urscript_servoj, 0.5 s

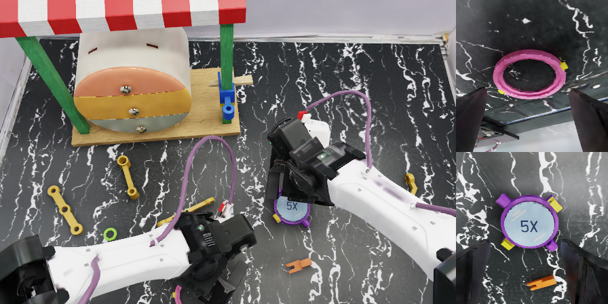R joints 35 97 67 -43 13 39, 290 -124 72, 37 -3 -93, -10 -100 -1, 78. L joints -61 97 58 -52 1 -31, 99 76 32, 0 -1 -100, -50 -87 1, 89. Camera -7 10 853, 44 1 -90, 3 -100 0
servoj([0.6105, 1.6879, 1.1620, -0.7548, 0.2277, 0.6872]) # right
rq_move(32) # right
servoj([-1.0648, 1.6861, 1.0205, -0.9125, 0.0158, -0.5411]) # left
rq_move(0) # left

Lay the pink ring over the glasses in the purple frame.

rq_move(33) # right
servoj([-1.0671, 1.7015, 0.9951, -0.8737, 0.0111, -0.5427]) # left
